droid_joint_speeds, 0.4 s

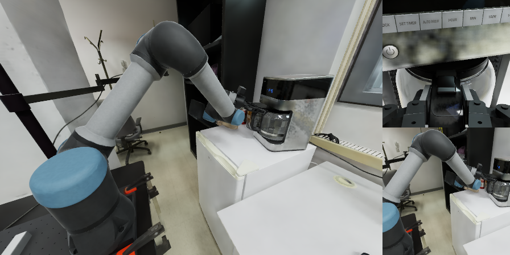R joints -166 -43 90 -194 -137 25, 763 146 195, 74 -57 -37, -61 -79 0, 28. Camera 162 -291 416, 35 84 -42, 91 -41 -7

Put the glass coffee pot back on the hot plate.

[-0.01, 0.01, -0.02, -0.01, 0.01, -0.01, 1.00]
